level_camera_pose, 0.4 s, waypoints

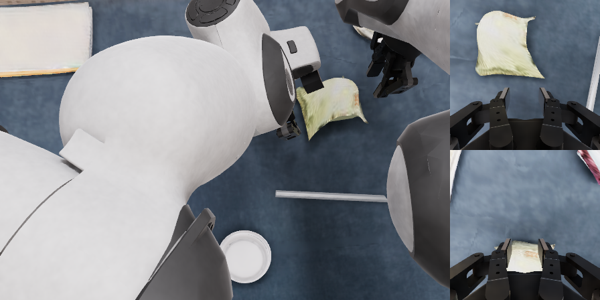R 261 768 525, -11 99 -3, 15 -1 -99, 36. L 106 784 459, 37 93 8, 22 0 -98, 40. Camera 842, 0 89 45, 100 0 0
R565692381489599497515499401036 L526696365537593508522500402040

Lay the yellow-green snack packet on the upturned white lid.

R563700381488599498516499401036 L528704366536593508521500402040
